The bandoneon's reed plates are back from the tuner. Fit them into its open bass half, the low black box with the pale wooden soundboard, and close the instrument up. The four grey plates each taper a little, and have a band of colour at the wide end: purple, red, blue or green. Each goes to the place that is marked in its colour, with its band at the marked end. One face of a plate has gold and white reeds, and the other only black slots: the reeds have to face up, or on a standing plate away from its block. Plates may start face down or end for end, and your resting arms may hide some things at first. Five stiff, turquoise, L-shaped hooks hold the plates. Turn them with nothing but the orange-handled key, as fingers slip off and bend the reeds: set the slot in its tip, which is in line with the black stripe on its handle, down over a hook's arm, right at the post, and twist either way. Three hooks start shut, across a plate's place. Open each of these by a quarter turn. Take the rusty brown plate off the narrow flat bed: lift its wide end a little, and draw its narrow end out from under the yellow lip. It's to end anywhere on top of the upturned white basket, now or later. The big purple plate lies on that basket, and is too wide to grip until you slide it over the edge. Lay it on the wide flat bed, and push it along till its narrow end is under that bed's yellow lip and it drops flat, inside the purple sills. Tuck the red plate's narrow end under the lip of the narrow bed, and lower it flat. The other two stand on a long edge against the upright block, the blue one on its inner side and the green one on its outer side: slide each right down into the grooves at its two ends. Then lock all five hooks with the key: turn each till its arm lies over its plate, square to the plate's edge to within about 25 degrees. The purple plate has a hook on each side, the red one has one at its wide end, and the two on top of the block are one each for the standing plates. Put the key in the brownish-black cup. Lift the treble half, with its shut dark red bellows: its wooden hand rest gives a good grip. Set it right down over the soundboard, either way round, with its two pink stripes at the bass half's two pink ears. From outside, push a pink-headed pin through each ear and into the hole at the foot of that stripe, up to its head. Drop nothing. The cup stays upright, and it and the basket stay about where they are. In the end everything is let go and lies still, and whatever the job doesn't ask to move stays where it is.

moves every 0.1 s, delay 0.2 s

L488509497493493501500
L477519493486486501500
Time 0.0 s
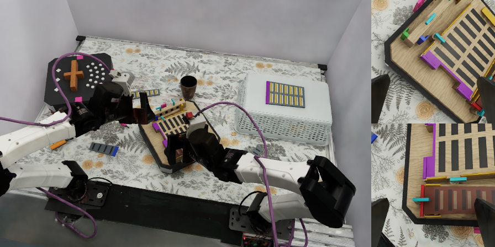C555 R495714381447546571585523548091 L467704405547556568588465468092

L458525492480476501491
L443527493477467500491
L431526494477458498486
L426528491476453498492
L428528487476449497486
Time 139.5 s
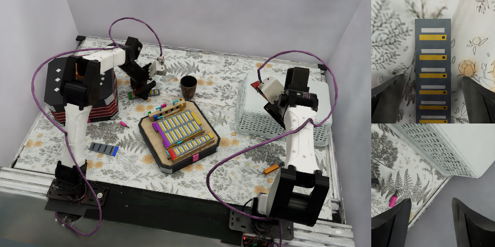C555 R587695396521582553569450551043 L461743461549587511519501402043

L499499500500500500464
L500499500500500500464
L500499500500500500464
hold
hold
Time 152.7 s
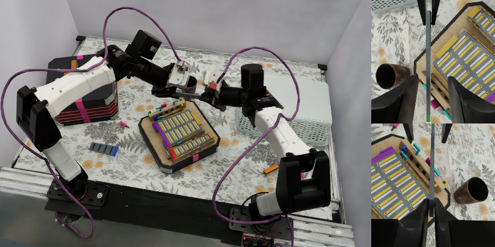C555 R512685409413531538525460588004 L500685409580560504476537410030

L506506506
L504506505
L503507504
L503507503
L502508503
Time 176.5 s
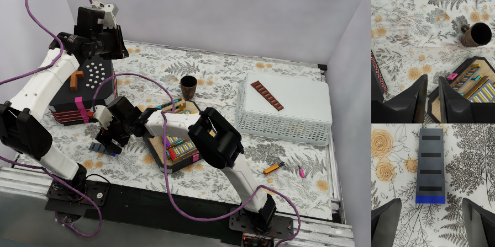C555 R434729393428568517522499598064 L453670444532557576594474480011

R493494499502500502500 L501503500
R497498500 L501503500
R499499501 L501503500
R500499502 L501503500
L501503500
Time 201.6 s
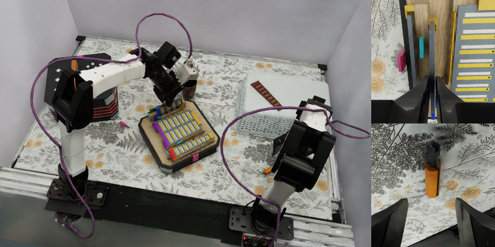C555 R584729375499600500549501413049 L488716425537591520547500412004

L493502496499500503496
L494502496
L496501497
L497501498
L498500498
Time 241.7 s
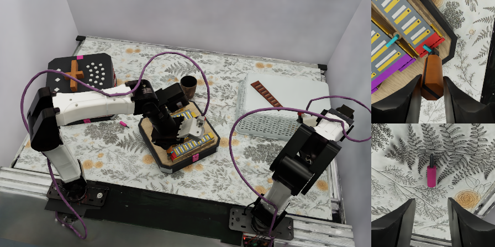C555 R605729371497598520599499516033 L488710376536593492472502404020

L500491500501509497490
L499485500501505495490
L495476505501505496490
L490467510500505497490
L492456529501504496490
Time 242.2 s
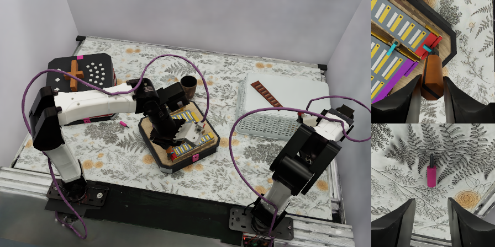C555 R605729371497598520599499516033 L487709376535593488462502408020

L494454546503502494490
L497464558503500493490
L497477561502499494490
L493491557500497495490
L491497552500496495490
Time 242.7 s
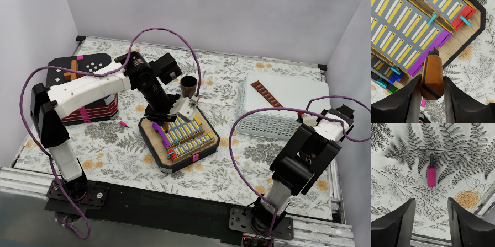C555 R605729371497598520599499516033 L484696395539592495465510407020

L490502540499497495490
L492503532499498495490
L499506523498500496490
L503509518498502496490
L509514511496502497490
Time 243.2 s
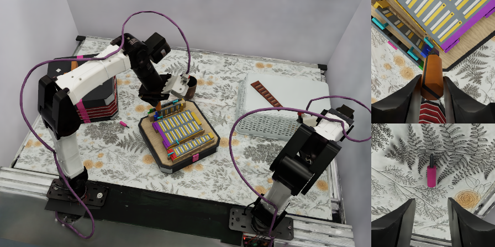C555 R605729371497598520599499516033 L477699413538593498472509404020

L511517507495503498490
L512515505495502497490
L512511504496502497490
L511503503498501495490
L510498503499500494490
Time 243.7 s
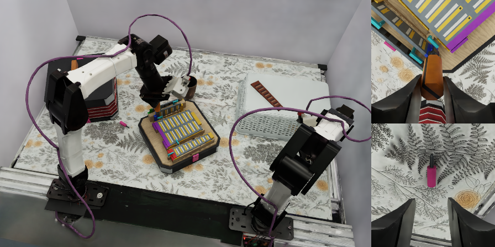C555 R605729371497598520599499516033 L477707415533594492470503405020

L510495503500500493490
L509495502500500494490
L509494502500500494490
L509495502499500494490
L508495502499500494490
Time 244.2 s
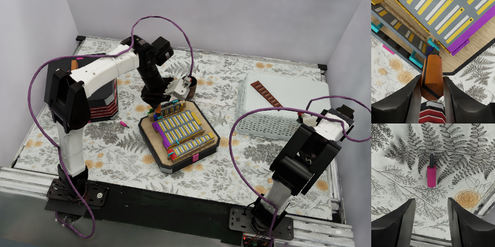C555 R605729371497598520599499516033 L478707415533594492470503405020

L506495502500500495490
L504496502500500497490
L503497501
L501498500
hold
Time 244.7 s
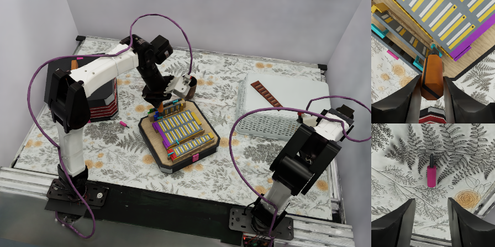C555 R605729371497598520599499516033 L480706416538592492470504405020

L499501499
L498501499
L499501499
L499501499
L499501499
L499501499
L498501499
L499501499
L499501499
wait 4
L499502500
L499503500
L499506500
L499508500499500502490
L499510500
L499511501
L499511501499500502490
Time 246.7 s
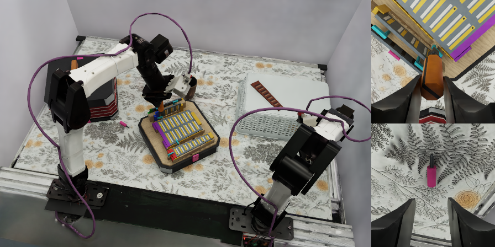C555 R605729371497598520599499516033 L480706416538592491470503405020

L499510501
L499509501
L499508501
L499507500
L499507500
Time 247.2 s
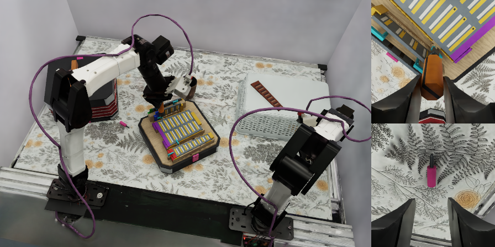C555 R605729371497598520599499516033 L480708416537592490470502405020

L499506500
L499505501
L500502502
hold
hold
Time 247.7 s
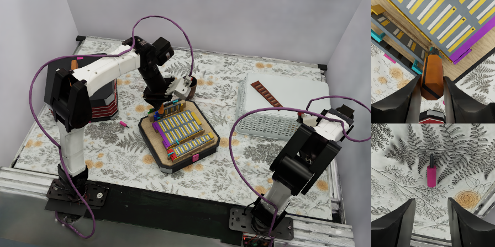C555 R605729371497598520599499516033 L480709416537592490470501405020

hold
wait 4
L499501499
L499502499
L499503499500499500490
L499504500500497500490
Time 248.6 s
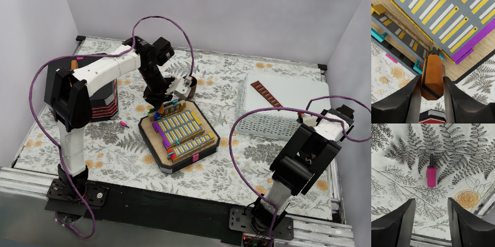C555 R605729371497598520599499516033 L479710416536593490470501405020

L500502500501491499490
L501501499501484499490
L502501499501474499490
L501501501500465500490
L501501501500456501490
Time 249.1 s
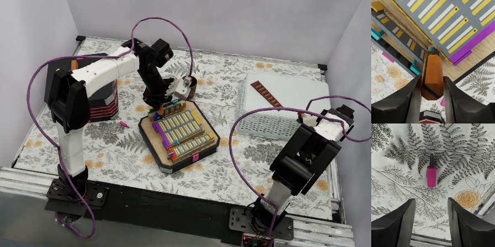C555 R605729371497598520599499516033 L479710416538592495483502401020

L502501501499450501490
L501501502499445501490
L501501502499442500490
L501501502500439500490
L500501502500437500490
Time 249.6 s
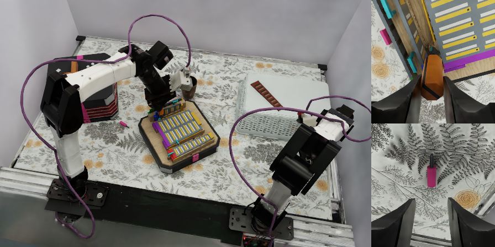C555 R605729371497598520599499516033 L480710416534593515536502407020

L500501503500437500490
L499501503500438499490
L499501502501444499490
L499500502501449499490
L499500502500457500490
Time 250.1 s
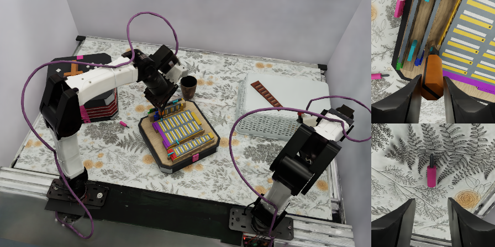C555 R605729371497598520599499516033 L481710416519593531583502444020

L499500502500463500490
L499500501500473500490
L499499501501481500490
L499493500502488499490
L499487500503492498490
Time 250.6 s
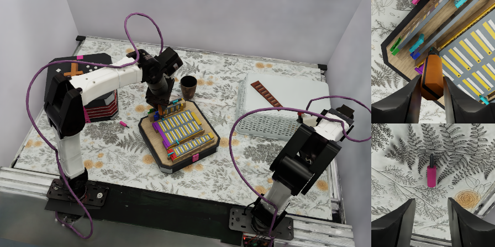C555 R605729371497598520599499516033 L481710416507593536598501479020

L498477499503495499490
L497467497503498499490
L494458494501511502490
L490454491498524505490
L489460491497539506490
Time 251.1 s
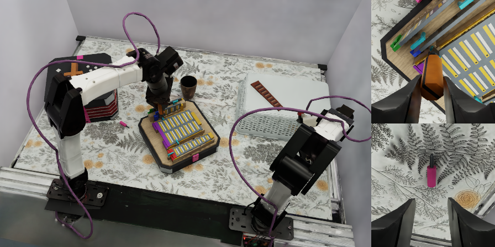C555 R605729371497598520599499516033 L481707416506593536598501481020

L489468492496549506490
L491478495496555505490
L492481501498557503490
L497483505500560500490
L501484506503562498490
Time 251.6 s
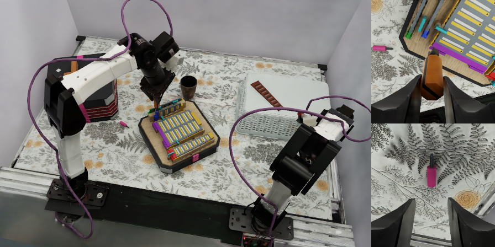C555 R605729371497598520599499516033 L477696414517595526576505435020

L504486507505560495490
L506487508506558493490
L507489509507552491490
L509489510508546489490
L511492508508540489490
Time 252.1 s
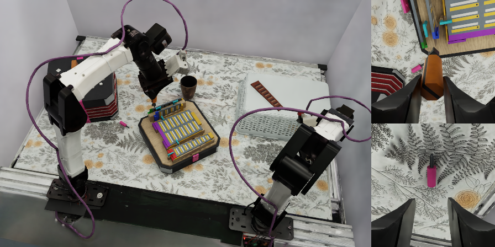C555 R605729371497598520599499516033 L475694418532594511515507401020

L512494506508535489490
L509500503505526491490
L505504501503520493490
L505507501501514494490
L507508502500511495490
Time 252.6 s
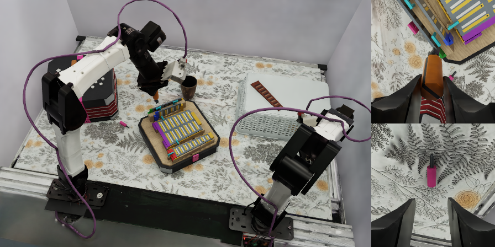C555 R605729371497598520599499516033 L475697421539592503482511402020

L508506502499507495490
L509506502498505496490
L507504501497503496490
L506501500498501496490
L505498499498501496490
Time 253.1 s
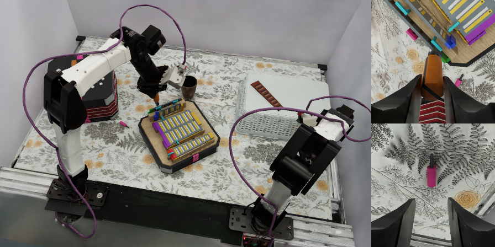C555 R605729371497598520599499516033 L476701421539592500474510404020

L505495499499500496490
L505495498499500496490
L505495499499500496490
L505495499499500496490
L504496500499500497490
